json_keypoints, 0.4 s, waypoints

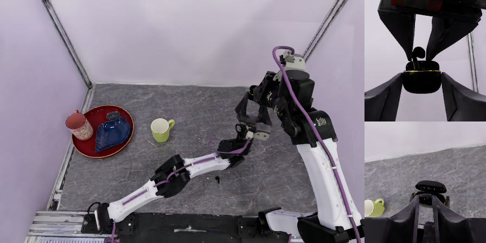R 364 -226 418, 93 4 -36, -3 -98 -19, 18. L 364 -225 377, 61 -19 77, -18 -98 -11, 54. Camera -101 24 939, 54 0 -84, 2 -100 1
{"right": {"points": [251.9, -230.9, 461.4, 364.5, -207.9, 421.9, 363.2, -245.0, 414.8]}, "left": {"points": [291.5, -202.0, 284.4, 357.6, -261.7, 373.0, 370.8, -189.1, 380.9]}}

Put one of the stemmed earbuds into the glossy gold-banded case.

{"right": {"points": [251.8, -228.2, 462.2, 367.1, -208.3, 431.1, 366.5, -238.7, 425.0]}, "left": {"points": [288.6, -206.0, 278.5, 356.1, -256.0, 367.9, 365.9, -206.4, 373.7]}}
